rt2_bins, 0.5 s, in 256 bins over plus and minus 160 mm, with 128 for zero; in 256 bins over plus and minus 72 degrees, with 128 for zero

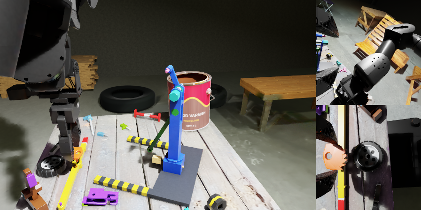R 281 8 58, 1 0 -100, 9 100 0, 58. L 352 52 426, 16 -85 -50, -64 30 -71, 64. Camera 424 -588 467, 16 90 -41, 99 -17 0

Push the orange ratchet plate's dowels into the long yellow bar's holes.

0 127 130 124 128 127 129 208 128 128 128 128 128 128 79
